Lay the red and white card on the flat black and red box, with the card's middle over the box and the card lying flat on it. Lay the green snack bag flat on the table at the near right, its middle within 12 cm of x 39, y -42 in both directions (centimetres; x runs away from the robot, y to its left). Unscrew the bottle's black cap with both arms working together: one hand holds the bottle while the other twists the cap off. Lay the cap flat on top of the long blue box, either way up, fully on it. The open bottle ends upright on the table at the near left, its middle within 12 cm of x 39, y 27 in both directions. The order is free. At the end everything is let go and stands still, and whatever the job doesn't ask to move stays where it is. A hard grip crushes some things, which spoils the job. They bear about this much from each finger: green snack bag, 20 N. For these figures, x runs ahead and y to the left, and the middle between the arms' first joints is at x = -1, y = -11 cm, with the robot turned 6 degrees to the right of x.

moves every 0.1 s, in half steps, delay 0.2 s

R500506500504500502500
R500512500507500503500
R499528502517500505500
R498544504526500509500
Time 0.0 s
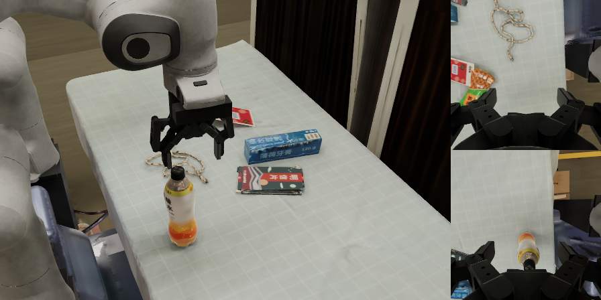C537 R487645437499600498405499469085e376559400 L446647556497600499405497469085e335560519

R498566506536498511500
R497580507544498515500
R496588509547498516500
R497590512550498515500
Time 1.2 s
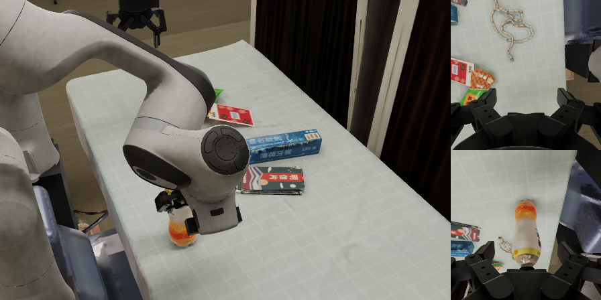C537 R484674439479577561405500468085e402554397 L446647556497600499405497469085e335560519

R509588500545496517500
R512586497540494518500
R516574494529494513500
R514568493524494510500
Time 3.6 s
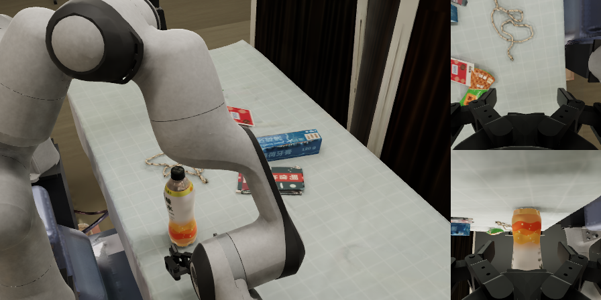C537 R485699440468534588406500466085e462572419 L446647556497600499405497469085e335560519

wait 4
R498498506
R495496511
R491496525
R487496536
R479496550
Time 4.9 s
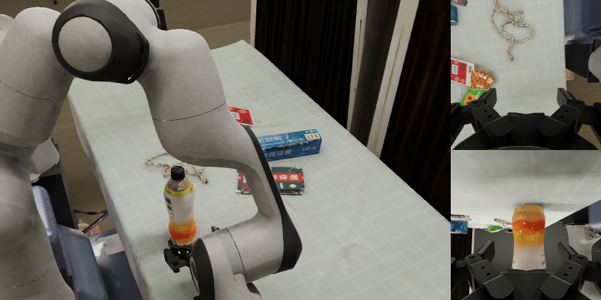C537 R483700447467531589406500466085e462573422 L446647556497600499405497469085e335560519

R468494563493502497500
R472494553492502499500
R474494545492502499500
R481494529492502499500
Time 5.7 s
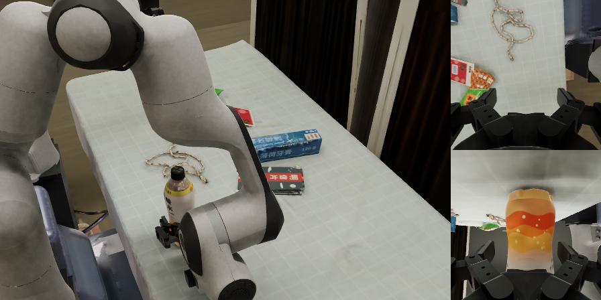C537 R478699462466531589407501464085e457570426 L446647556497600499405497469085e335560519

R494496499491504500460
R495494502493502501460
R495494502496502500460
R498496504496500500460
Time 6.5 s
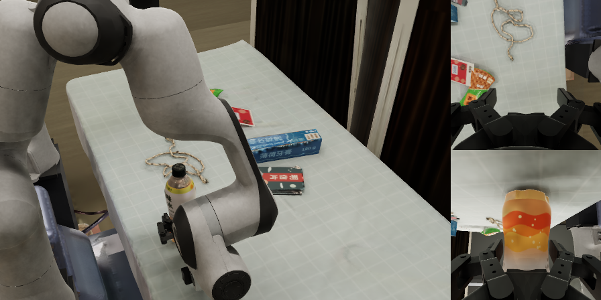C537 R477699462468535588406500466062e453567424 L446647556497600499405497469085e335560519

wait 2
R500488500
R500480500
R500460500
R500442500
R501424498
R499414497
R497416497
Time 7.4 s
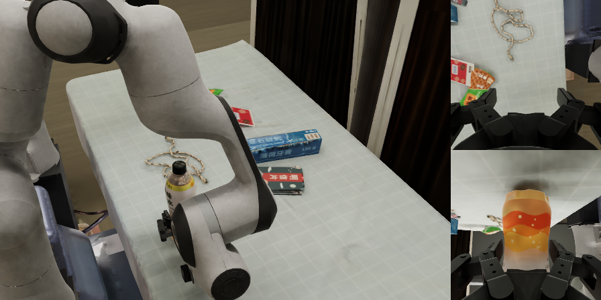C537 R477697462469535588406499467062e451565423 L446647556497600499405497469085e335560519

R495424496
R493446495
R492466494
R493484495
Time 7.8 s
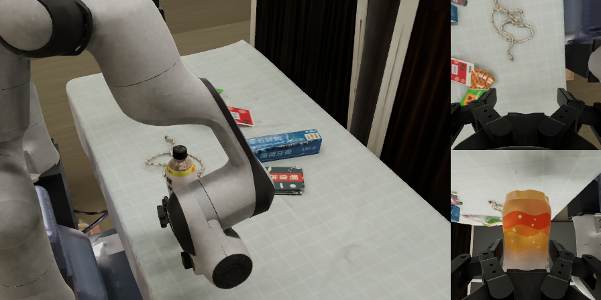C537 R478686462469533589406500467062e443560418 L446647556497600499405497469085e335560519

R494494493
R497498492496496498490
R500498491496496498490
R501496494
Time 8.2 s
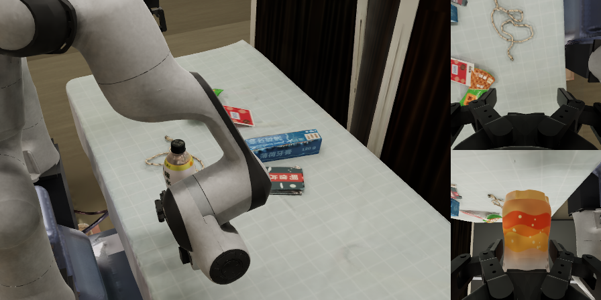C537 R477684463469532589406500467062e440558416 L446647556497600499405497469085e335560519

R502494494
R503494497
R503496499
hold
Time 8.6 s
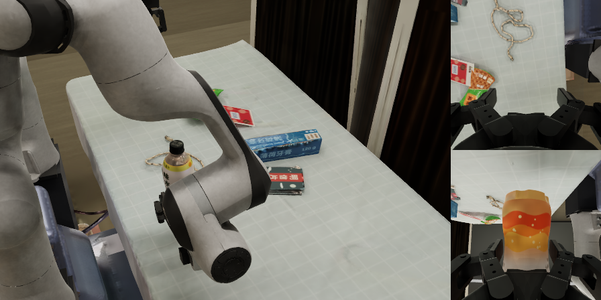C537 R477684462468534589406500466062e439558416 L446647556497600499405497469085e335560519

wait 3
R499502508
R495502515
R489502535
R484502552
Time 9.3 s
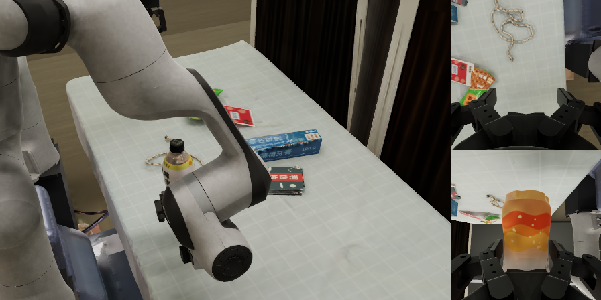C537 R477683462468534588406500466062e438558416 L446647556497600499405497469085e335560519

R478502576500500500490 L499500502500502500500
R474500591 L498500504500506500500
R470498598500500500490 L498500510500512500500
R470496598501500498490 L495498515500518500500
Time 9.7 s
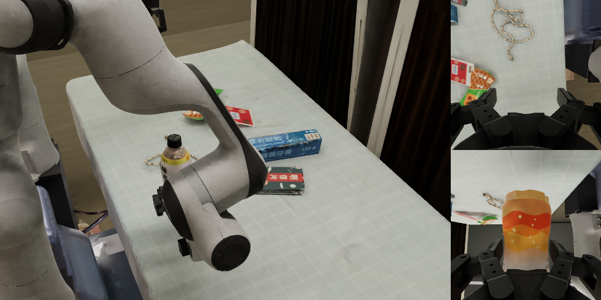C537 R474684468466534587407500464062e437557417 L446647556497600499405497469085e335560519

R469496596503500499490 L492498523500524500500
R471496592503500499490 L492498529500528500500
R474498591502500501490 L490498533500532500500
R474500591 L490498533500534500500
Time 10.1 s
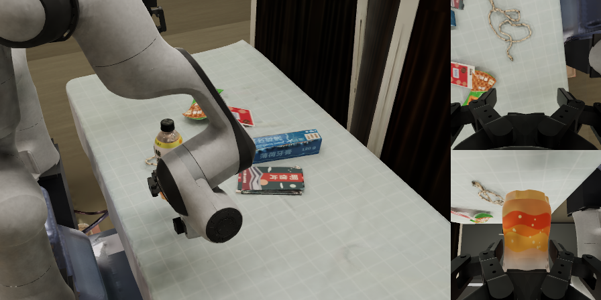C537 R470684482463535586408500461062e435557421 L445647557497600499403497477085e335560520

R473500593500500500490 L489498530500534500500
R475500594500498500490 L490498528500534500500
R476500596 L491496526501534498500
R479500598503498499490 L491496526501536498500
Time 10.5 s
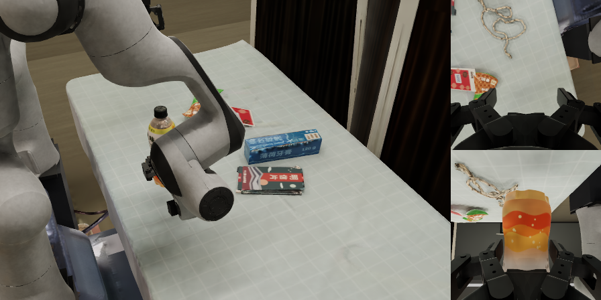C537 R464684496461535585409499459062e433557425 L444647563498600499400498494085e335560521

R481502599 L492496529501536498500
R481506599500498500490 L492496529500536500500
R481512599 L492498529502534501500
R480516600499498502490 L492498529502534501500
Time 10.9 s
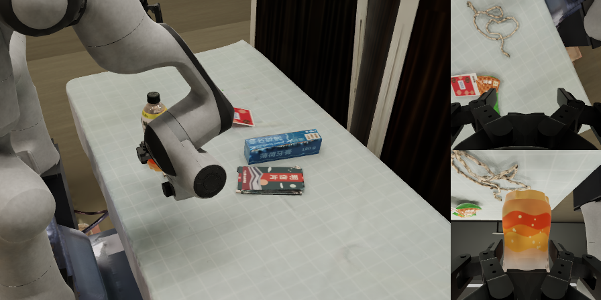C537 R459682510459534585410500456062e431557429 L442646566498600499401498511085e334561523

R480518600 L490498528502534501500
R480520602501498503490 L490498528500534500500
R480522602 L490498528500536500500
R479522604499498502490 L490498528500536500500
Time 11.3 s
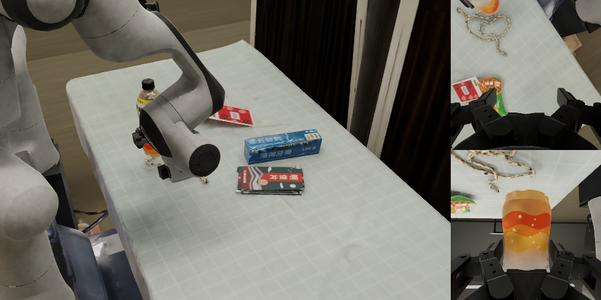C537 R455681522457535584411500454062e430558433 L441646570499600500403499526085e333561525

R481522605499498502490 L490496528500536500500
R480522607499498502490 L490496528500534500500
R480522607501498503490 L490496528500534500500
R478522606 L490496528500534500500
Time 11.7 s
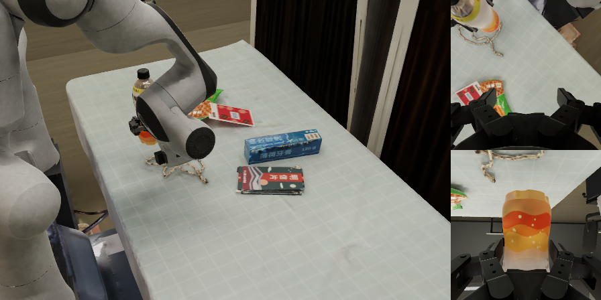C537 R451681534455535582412500452062e430560438 L440646574499600500408499540085e332561526

R477524608501498503490 L490498528502536501500
R477526608 L490498528502536501500
R476526610501498503490 L490498528501534503500
R476526610 L490496528499534502500
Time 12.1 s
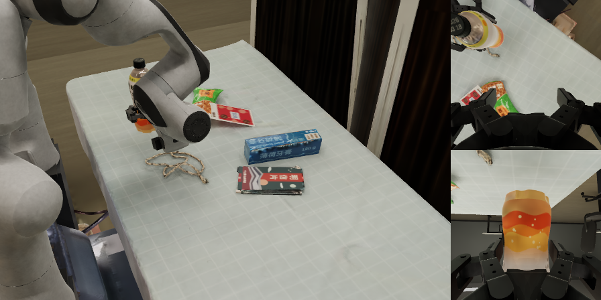C537 R446681548453535581414501449062e431563445 L439645578500600500417500556085e331561528

R476526610501498503490 L490496528499534502500
R476526610 L487496529499536502500
R476526612500498504490 L487498529501536503500
R476526612 L485498529501534503500
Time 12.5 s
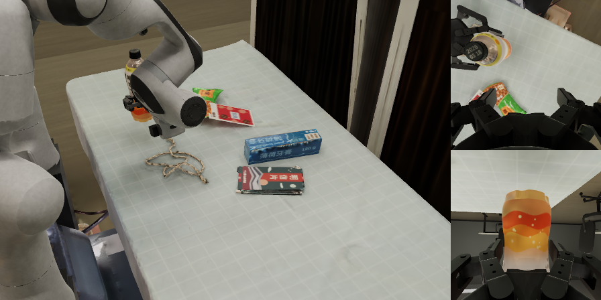C537 R442681562450535579415501447062e431566451 L438645582501600500427500569085e331562530

R476526612500500504490 L486498527501532503500
R474528611501500503490 L487498525499532502500
R477538603 L489496521499528502500
R478546595502500505490 L490496518499524502500
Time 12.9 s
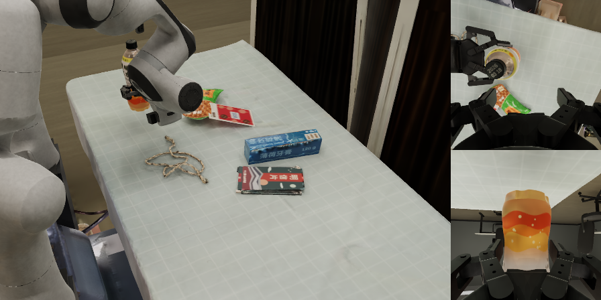C537 R439681573449536578417501445062e431570457 L437645586501600500437500578085e330562532

R483564580 L491498511500516504500
R488580567 L491498507500510504500
R495588552 L492506503500508504500
R497586542 L492510503500506504500
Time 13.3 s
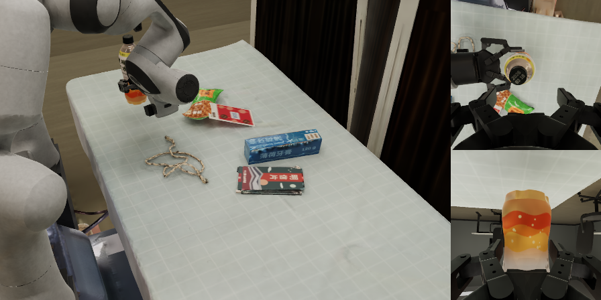C537 R435684585447536577418501443062e432576464 L436645588502600500445501584085e330562533

R498572534 L492512503500504504500
R498560530 L492522503
R497548527504504500490 L493530501
R496542524504504500490 L495534502
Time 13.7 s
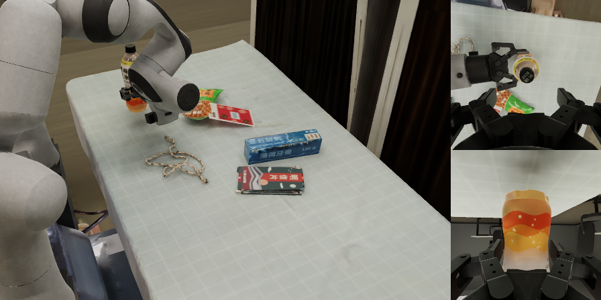C537 R435693587447536576418498443062e434582469 L436645588501600500446501584085e330562534

R497538523506504501490 L497532503
R496536520506502501490 L500530504
R497534518506502501490 L504532506
R495534517506502501490 L504532506
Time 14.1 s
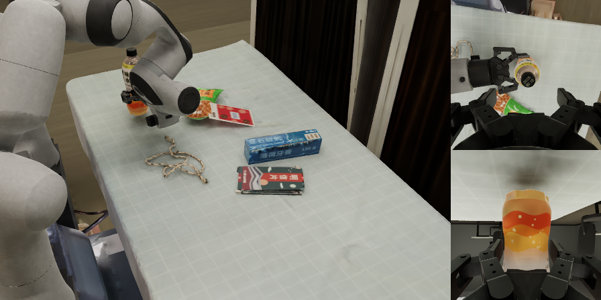C537 R435695588447536576418498443062e434584471 L435648588500600499446500584085e330562534

R495532515506504501490 L504532506
R494530515506504501490 L504528506
R494528515506504501490 L504522506
R494526515506502501490 L504516506
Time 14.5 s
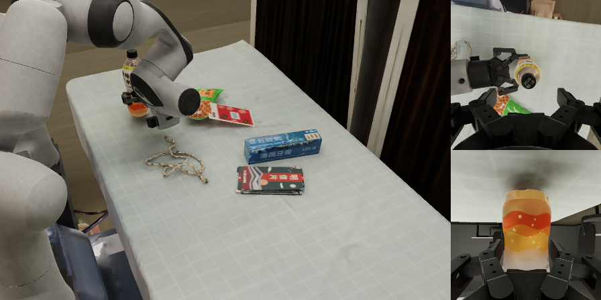C537 R435696588447536576418498443062e435585471 L435650588500600499446500584085e331562534

R494526515506502501490 L504514506
R495524515506502501490 L504514506
R496524514 L505512504
R500518509 L503510503
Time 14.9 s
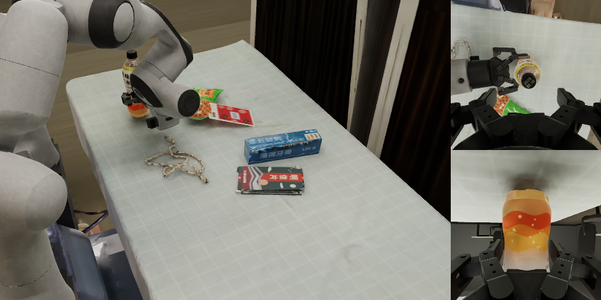C537 R434698589447536577418499443062e435586472 L435651588500600500446500584085e331562534

R504508506 L502504501
R504504500
R503504497
R502504496
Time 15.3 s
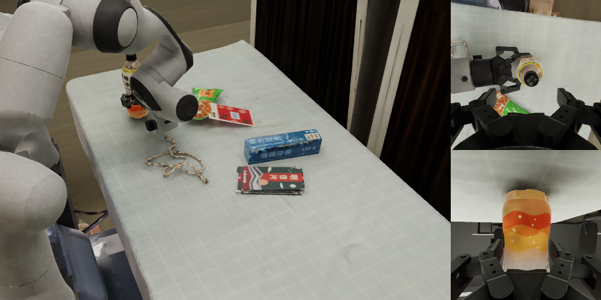C537 R434699591447534578417500444062e436588473 L435653588499600500447499585085e332561535

R502504496
R502504496
R502504496 L497504501500500500473
R502504496 L497510503500500500473
R502504496 L496524505500500500476
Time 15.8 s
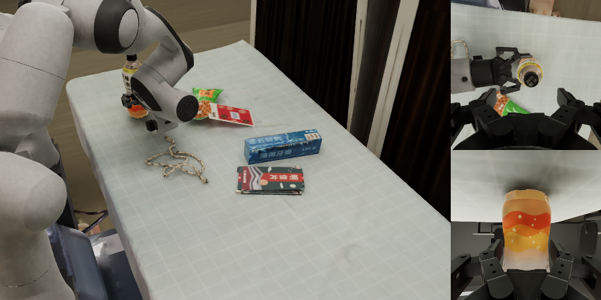C537 R434699591447533578417500444062e436588473 L435653588499600500447499585082e332561535

R500504496 L493536506498500499484
R502504496 L491552505498500499493
R500504496 L489560506
R500504496 L491560505
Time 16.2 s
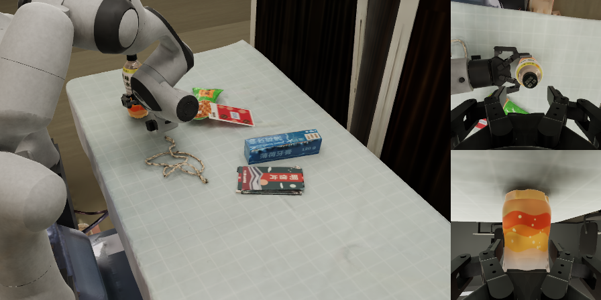C537 R434699591447533578417500444062e436588473 L435656589500600500447500585058e332561536

R500504496 L491558505
R500504496 L494548504
R500504496 L494540504
R500504496 L496526505
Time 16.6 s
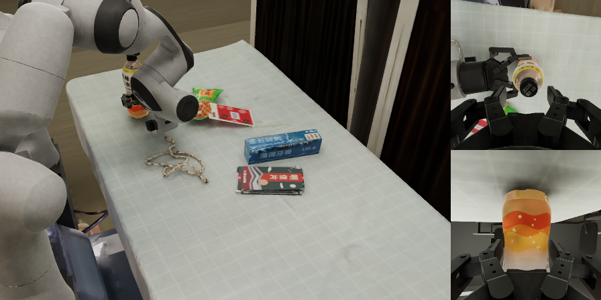C537 R434699591447533578417500444062e436588473 L434664589501600500447501585058e334560537

R500504496 L496514505
R500504496 L496508505
R500504496 L496504505
R500504496 L496504505502500501460
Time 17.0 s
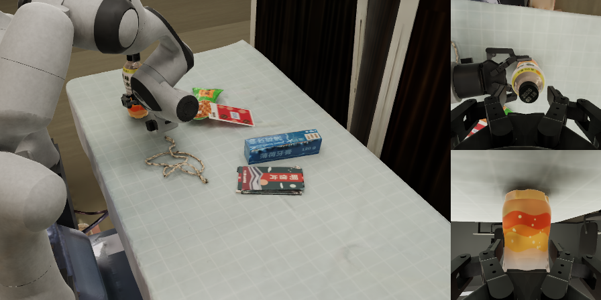C537 R434699591447534578417500444062e436588473 L434667589500600500447500585058e336559537

R500504496 L496504505502500501460
R500504496 L497504503500500500460
R500504496 L497504503500500500460
R500504496 L497502501500500500462
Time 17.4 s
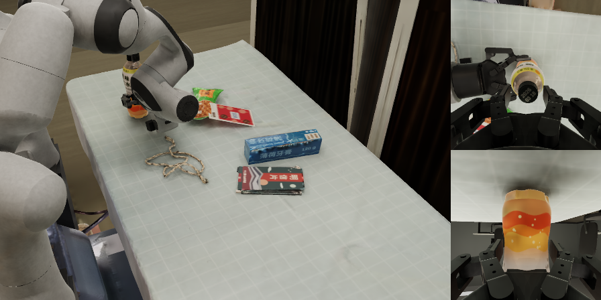C537 R434699591447534578417500444062e436588473 L434667590500600500447500585043e337559537

R500504496 L498500499500500500470
R500504496 L498502499500500500472
R500504496 L498502499500500500472
R500504496 L498502499500500500472
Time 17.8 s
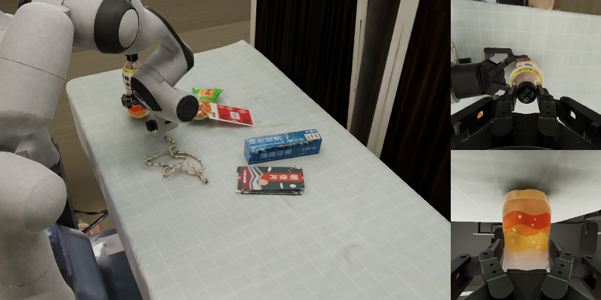C537 R434699591447534578417500444062e436588473 L434668590500600500447500585028e337559536

R500504496
R500504496
R500504496
R500504496
R500504496 L498502499500454500490
R500504496 L498502499500408500490
R500504496 L498502499499370502490
R500504496 L500502500499354502490
R502504496 L500502500498346504490
R502504496 L500502500498344504490
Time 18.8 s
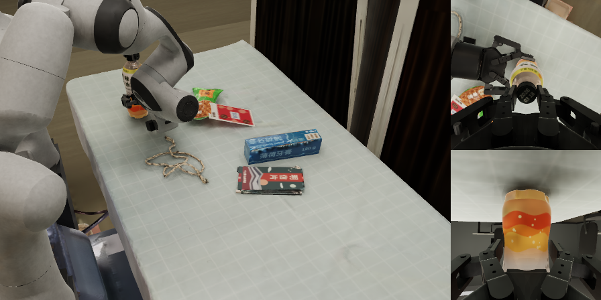C537 R434699591447534578417500444062e436588473 L434668590501600500413501548028e339558533

R502504496 L500502500499342502490
R502504496 L499502502499342502490
R502504496 L499502502497342501490
R502504496 L499504502497342501490
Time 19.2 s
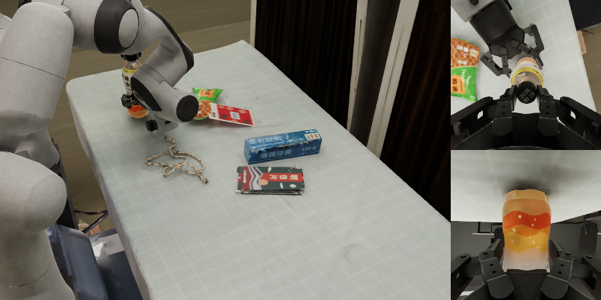C537 R434699591447534578417500444062e436588473 L434667590501600501402501482028e343556528

R502504496 L497508501497340501490
R502504496 L498512499497340503490
R502504496 L498514499497342503490
R502504496 L498514499497342503490
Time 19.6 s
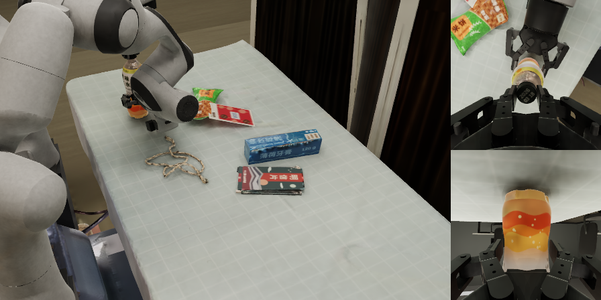C537 R434699591447534578417500444062e436588473 L434666590501600501444501417028e347555522

R502504496 L498514499497342503490
R502504496 L498514499497342503490
R502504496 L498514499497386503490
R502504496 L498516499497432503490
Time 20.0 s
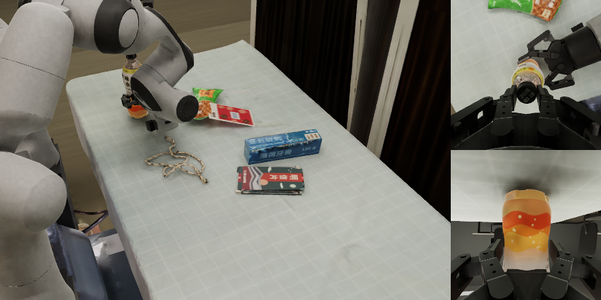C537 R434699591447534578417500444062e436588473 L434666590501600501529501404028e351555517

R502504496 L499508497497466503490
R502504496 L499502497497480503490
R502504496 L499486497497486503490
R502504496 L499470497497490503490
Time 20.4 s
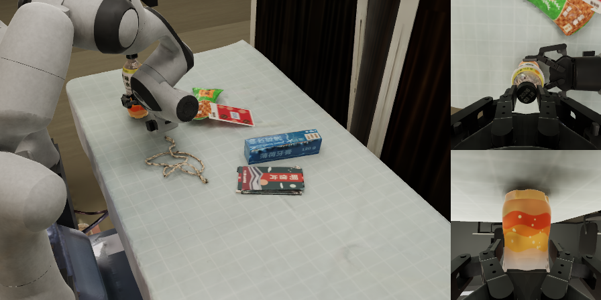C537 R434699591447533578417500444062e436588473 L434666590501600501552501414028e353555515

R502504496 L499460497497492503490
R502504496 L499448497497492503490
R502504496 L499452497497492501490
R502504496 L499460497497492501490
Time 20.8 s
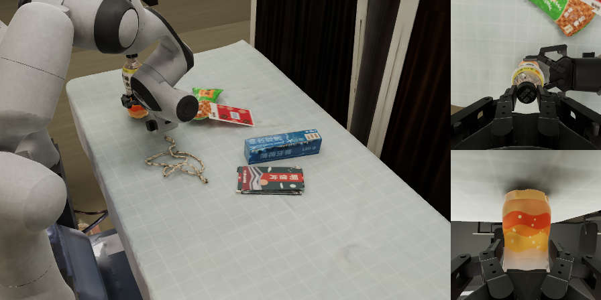C537 R434699591447533578417500444062e436588473 L434664590500600501553500415028e353555515

R502504496 L500468491497494501490
R502504496 L502476486497496503490
R502504496 L503478484497496503490
R502504496 L503478482497496503490
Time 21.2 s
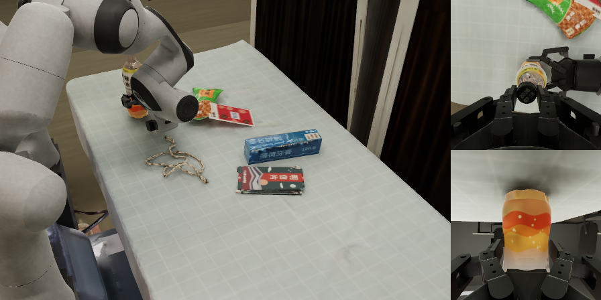C537 R434699591447533578417500444062e436588473 L434662592501600501554501416028e353555514

R502504496 L505480485
R502504496 L504484486
R502504496 L504492491
R502504496 L503500493
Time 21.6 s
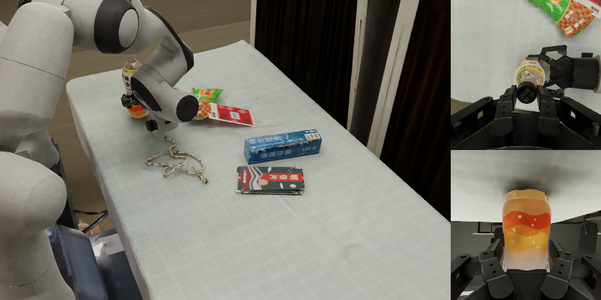C537 R434699591447533578417500444062e436588473 L434659591499600501555501416028e352555513

R502504496 L502504496
R502504496 L502504496
R502504496 L501504498
R502504496 L501504498
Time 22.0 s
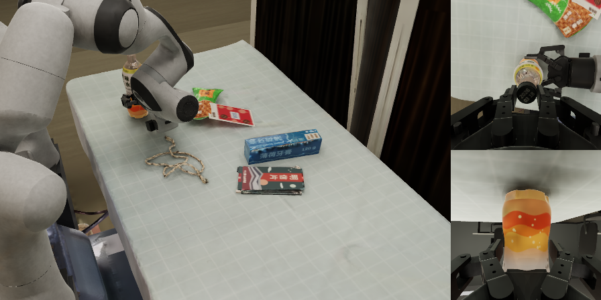C537 R434699591447533578417500444062e436588473 L434659590500600500556500417028e352556512

R502504496 L501504498
R502504496 L501504498
R502504496 L500504500
R502504496 L500504500
R502504496
R502504496
R502504496
R502504496
R502504496
R502504496498502499523
R502504496498502499523
R502504496498502499523
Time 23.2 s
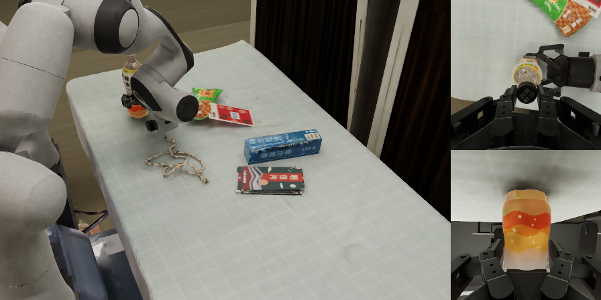C537 R434699591447533578417500444062e436588473 L434659590499600500556500417028e352556512

R498498499500500500516
R495490507502500501507
R495486511
R495486511
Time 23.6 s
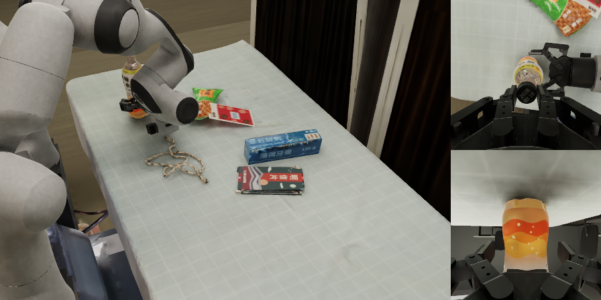C537 R435701589448536578417500445085e436588473 L434659590499600500556500417028e352556512

R496486509
R494488508
R494492504
R495494502
R498496499
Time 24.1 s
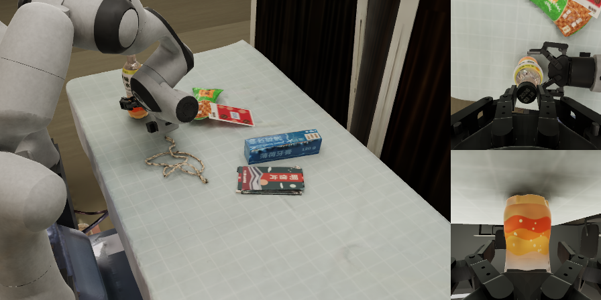C537 R434700590448535578417500445085e436588473 L434659590500600500556500417028e352556512

R503496493 L507500499
R508496486 L513498495
R519496471 L530498487
R529496454 L546496481
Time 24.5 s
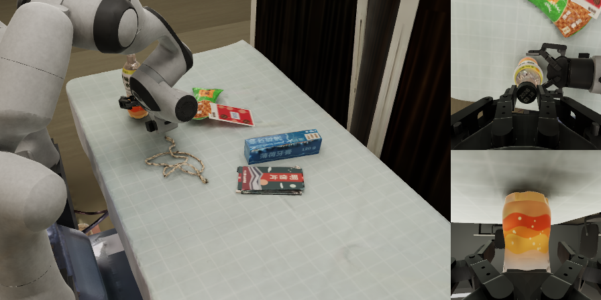C537 R434700591448535578417501445085e436588473 L434659590500600500556500417028e352556513

R539496434 L565494471
R546494420 L578494466
R547490411 L584498462
R543486405 L586502463
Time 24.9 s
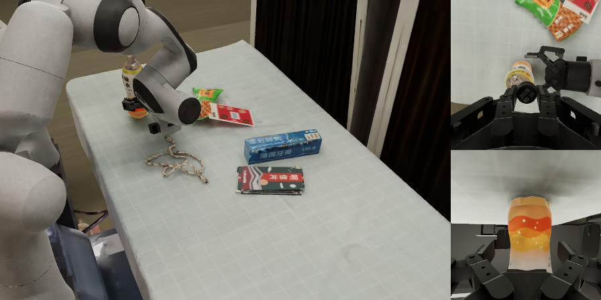C537 R438700587450535579416500446085e437587471 L440659586501600500556499417028e353555514

R540480402496496498500 L586512463
R536474402494496498500 L585518465
R532466401491496496500 L587524466
R529460399491496496500 L587526466
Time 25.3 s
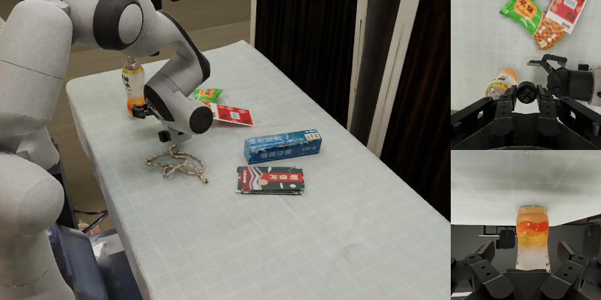C537 R447699576451535580415500447085e440582466 L452659580501600500555500417028e359553518

R529458397488498497500 L587526466
R528456395486500496500 L587526466
R530458395486500498500 L588526464
R530458395484502497500 L588526464
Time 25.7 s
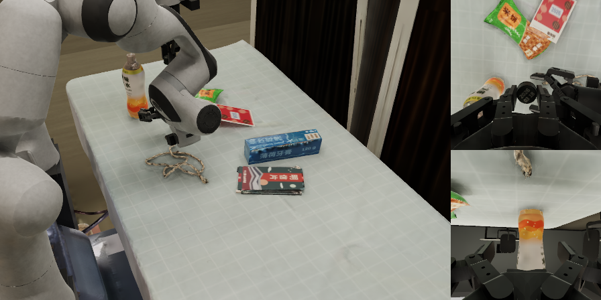C537 R453695565453540579415502448085e439575459 L464663574500600501556500417028e367552523

R532460396484502497500 L588526464
R532462396484502497500 L589526467
R534464397482504497500 L588526468
R534464397482504497500 L589526471
